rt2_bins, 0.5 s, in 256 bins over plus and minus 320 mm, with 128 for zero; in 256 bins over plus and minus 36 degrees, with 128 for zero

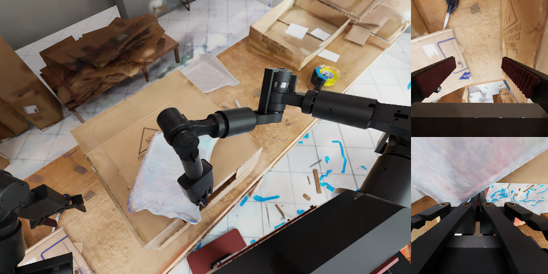R 202 54 339, -14 -4 -99, 26 -96 0, 0. L 371 478 319, -1 1 -100, 5 -100 -1, 86. Camera 28 137 1110, 45 -23 -86, -46 -89 0

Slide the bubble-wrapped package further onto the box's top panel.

0 135 136 128 130 120 124 255 128 128 128 128 128 128 0
